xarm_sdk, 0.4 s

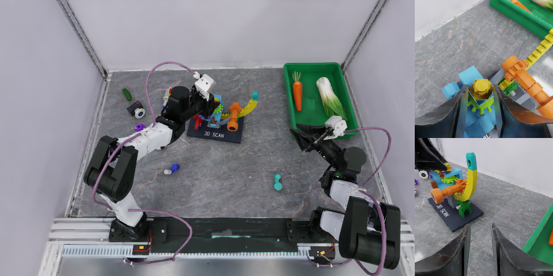R 295 -234 202, 75 64 15, 65 -76 0, 24. L 428 36 178, 69 -68 -23, -70 -71 1, 31. Camera -149 24 948, 48 4 -88, 1 -100 -4
right.set_servo_cartesian([294.6, -233.8, 202.1, 0.2, -81.4, -139.7])
right.set_gripper_position(256)
left.set_servo_cartesian([428.5, 36.4, 178.5, 177.8, -76.7, -42.4])
left.set_gripper_position(321)

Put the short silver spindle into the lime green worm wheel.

right.set_servo_cartesian([294.7, -233.7, 202.2, 0.1, -81.5, -139.5])
right.set_gripper_position(255)
left.set_servo_cartesian([428.8, 36.9, 167.2, 178.1, -76.8, -42.8])
left.set_gripper_position(42)
